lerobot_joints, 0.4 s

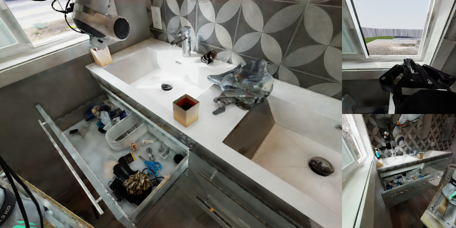R joints -1 23 7 -106 97 116 51, 697 269 205, 32 94 -14, 95 -32 1, 20. Camera 118 -495 448, 61 36 -71, 46 -89 -6
{"j1.pos": -0.6, "j2.pos": 22.9, "j3.pos": 6.7, "j4.pos": -106.0, "j5.pos": 97.0, "j6.pos": 116.2, "j7.pos": 50.8, "grip.pos": 23}

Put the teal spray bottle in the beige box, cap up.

{"j1.pos": -1.6, "j2.pos": 25.0, "j3.pos": 7.4, "j4.pos": -104.5, "j5.pos": 96.6, "j6.pos": 116.8, "j7.pos": 51.0, "grip.pos": 0}
